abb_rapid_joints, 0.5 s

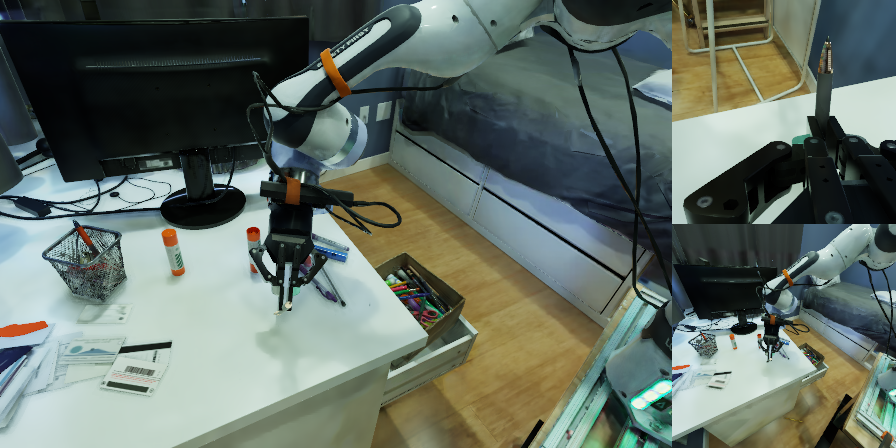R joints -5 46 31 -99 27 113 36, 460 364 101, -58 54 -61, 57 81 17, 9. Camera 111 608 579, 57 -56 -60, -67 -74 6
MoveAbsJ [-5.3,46.1,31.0,-98.9,26.7,113.1,36.3], vmax, fine, tool0;
g_MoveTo 9.4;

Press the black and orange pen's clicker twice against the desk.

MoveAbsJ [5.3,43.8,26.2,-95.0,10.7,121.9,34.3], vmax, fine, tool0;
g_MoveTo 0.1;
